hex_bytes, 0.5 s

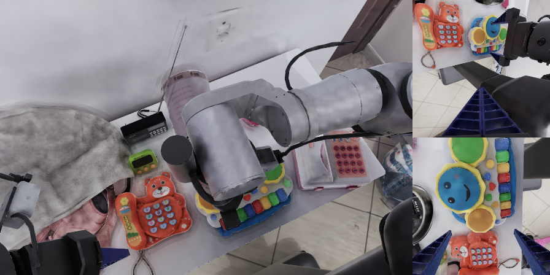R 28 617 125, 10 99 3, 32 0 -95, 103. L -117 443 1, 51 82 25, 74 -57 35, 3. Camera 746, 0 93 37, 100 0 0

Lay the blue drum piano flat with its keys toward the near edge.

done
